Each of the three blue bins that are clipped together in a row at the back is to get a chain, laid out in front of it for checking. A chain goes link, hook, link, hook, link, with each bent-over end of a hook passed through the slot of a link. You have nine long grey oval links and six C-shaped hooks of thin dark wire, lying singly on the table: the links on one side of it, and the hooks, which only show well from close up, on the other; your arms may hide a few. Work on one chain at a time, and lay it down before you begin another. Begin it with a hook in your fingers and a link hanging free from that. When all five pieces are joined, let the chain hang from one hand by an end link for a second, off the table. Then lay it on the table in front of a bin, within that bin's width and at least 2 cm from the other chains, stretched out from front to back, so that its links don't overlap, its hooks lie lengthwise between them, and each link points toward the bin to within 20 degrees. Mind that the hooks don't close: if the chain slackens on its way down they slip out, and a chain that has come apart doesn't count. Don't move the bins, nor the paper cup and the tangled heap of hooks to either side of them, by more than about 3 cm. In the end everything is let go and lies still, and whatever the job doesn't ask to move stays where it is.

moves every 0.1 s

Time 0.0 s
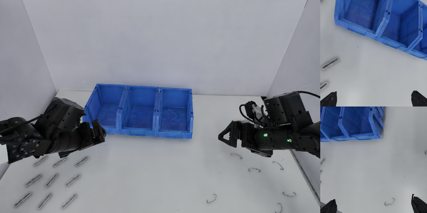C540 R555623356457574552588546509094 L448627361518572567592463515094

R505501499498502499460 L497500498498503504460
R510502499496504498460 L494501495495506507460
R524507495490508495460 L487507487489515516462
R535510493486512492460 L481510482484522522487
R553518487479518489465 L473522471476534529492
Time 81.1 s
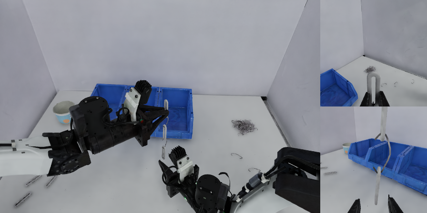C540 R504638351445506583583498555036 L505592354582504557557500418012

R496491513502502504500 L500498499
R498492512502502503500
R500495509
R501497507
R502495505
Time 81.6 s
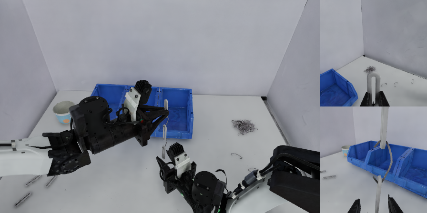C540 R503638353445504584584499555036 L504591354582504557557500418012

R502495505
R502495505
R502495505
R502495504
R501496503
R500497501
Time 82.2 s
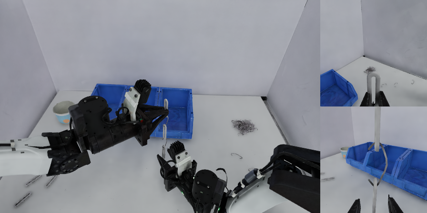C540 R504637355446503584584499554036 L504591354582503557557500418012

hold
hold
hold
R500501500500500500470
R500501500500500500470
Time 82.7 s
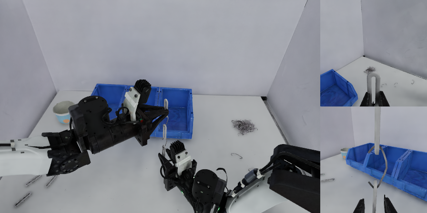C540 R503636355446502584584500554015 L504591354582503557557500418012

R500501500500500500480
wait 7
R501500499 L499501501
R502501499 L498501502
R505501497 L496503503
R507502496 L494504504
R512503494 L491507506
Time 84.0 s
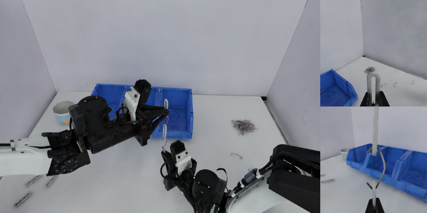C540 R504636355446502584584500554003 L504591354583503556556500417012

R515504491 L487510509
R516503490 L483514510498500500500
R515502489 L481516510497500500500
R509498487497500500500 L477516511494499500500
R503496485495499501500 L474518512490498500500
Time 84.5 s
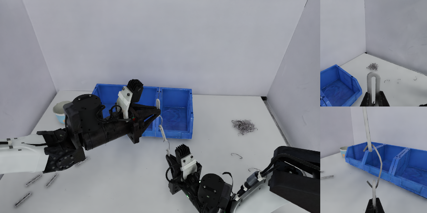C540 R507637353446502584584500554003 L498594358582506557557498418012

R491500481489498502500 L467526515484496502500
R482507478483498502500 L463537516479495504500
R469517474474497502500 L459549518474493506500
R461522475468498502500 L456555518472493507500
R456526475462498503500 L456561517470492507500
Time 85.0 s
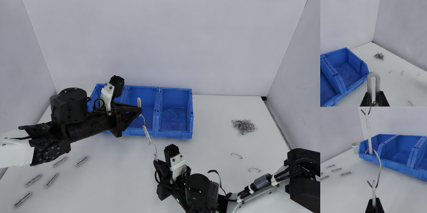C540 R495637346440515579580516558003 L484602366577520561564482425012

R455529475459498502500 L457566515468493507500
R454532474457497502500 L460570512467493507500
R452536473455496501500 L462572508467494508500
R450542473454495500500 L464575506466495508500
R450547472454494499500 L465579504465495508500
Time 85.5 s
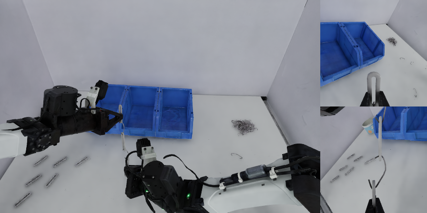C540 R474640341434541563574548548003 L468617373568542560573465442012

R450544472454493499500 L466580503464495508500
R450539473454493500500 L466575501465494507500
R452535476455493500500 L467568499467495506500
R454533477456494500500 L467561498469495505500
R462535482460495499500 L468557497472495505500
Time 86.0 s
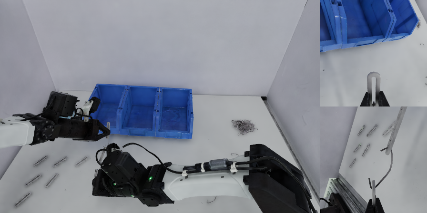C540 R450649335426559532567570526003 L455639376559566547581453464012

R468537485463496499500 L468555495474495504500
R477538485468496498500 L472554494477496503500
R481537485472496498500 L475553493479498503500
R487533486477497498500 L481549494483499502500
R490530488481497498500 L485546494486500502500
